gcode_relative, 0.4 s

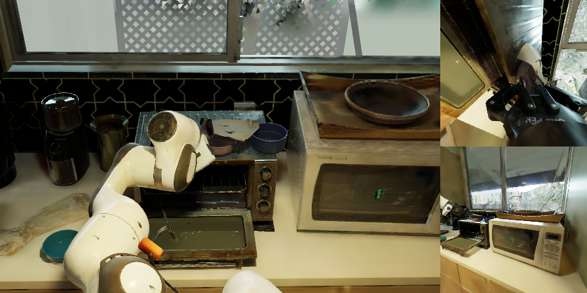R 529 178 298, 76 -22 -61, 58 -17 79, 22. Camera -647 63 1041, 84 6 -53, 8 -100 1

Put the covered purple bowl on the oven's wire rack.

G91 G1 X2.2 Y1.3 Z0.2 A0.0 B0.1 C0.1 S0.0
